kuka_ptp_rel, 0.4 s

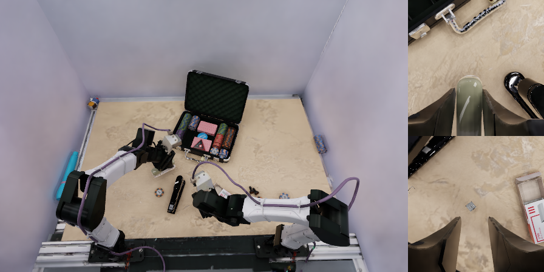R joints 72 79 42 -18 26 31, 152 -21 77, 56 37 -74, 54 -84 0, 33. L joints -18 94 55 -16 28 28, 335 124 73, 33 -61 -72, -84 -53 7, 28. Camera -147 -5 1000, 55 -2 -83, -3 -100 1

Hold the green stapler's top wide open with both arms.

R: PTP_REL {A1 -0.45, A2 8.97, A3 10.52, A4 -12.94, A5 0.10, A6 17.44}
R: GRIP(32.5)
L: PTP_REL {A1 0.10, A2 2.66, A3 -3.30, A4 6.67, A5 0.34, A6 0.38}
L: GRIP(0.0)
